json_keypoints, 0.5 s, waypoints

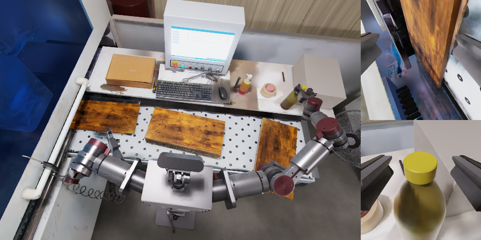R 691 -777 360, 87 -32 -37, -35 -94 0, 61. L 327 567 85, 74 60 -31, -45 10 -89, 70. Camera -184 -4 1379, 46 3 -89, 10 -99 2
{"right": {"points": [586.8, -738.7, 404.7, 705.4, -739.0, 360.2, 677.4, -815.0, 359.9]}, "left": {"points": [238.9, 494.6, 122.4, 306.7, 571.4, 45.3, 347.6, 562.5, 125.4]}}

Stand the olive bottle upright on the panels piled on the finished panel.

{"right": {"points": [593.9, -737.5, 401.9, 701.6, -766.9, 356.8, 694.6, -785.6, 356.7]}, "left": {"points": [238.6, 494.5, 121.7, 306.8, 571.0, 44.8, 347.3, 562.3, 124.7]}}
